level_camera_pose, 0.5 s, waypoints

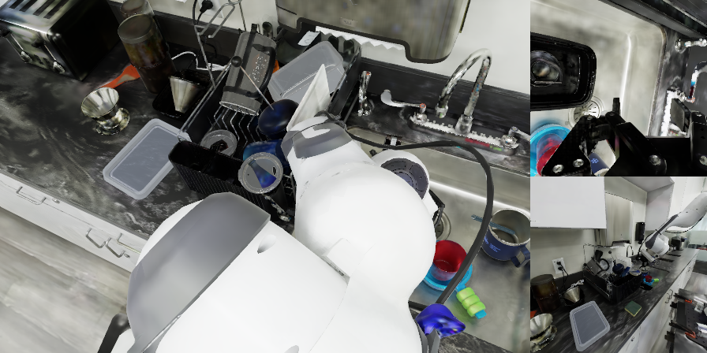R 132 779 493, 9 81 58, 26 -58 77, 63. Camera 1046, -12 83 54, 99 14 0
R533695373509581558526442577063

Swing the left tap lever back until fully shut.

done
